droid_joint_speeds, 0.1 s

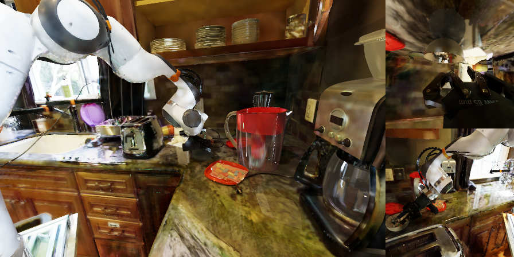R joints 26 30 -8 -107 109 142 -137, 687 319 85, 46 74 -49, -87 49 -7, 43. Camera 235 -412 373, 51 82 -28, 84 -54 -6

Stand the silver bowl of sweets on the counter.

[0.20, -0.37, -0.13, -0.06, -1.68, 0.26, 1.63, 0.50]
